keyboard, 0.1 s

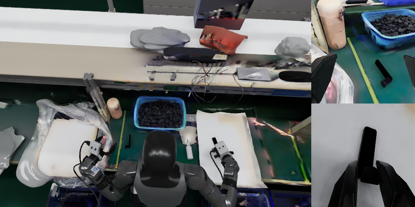R 374 1026 326, -9 64 76, 87 -32 37, 22. L -229 915 321, 44 26 86, 90 -7 -43, 82. Camera 1074, 1 86 51, 100 -2 0

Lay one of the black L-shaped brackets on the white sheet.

R> x22
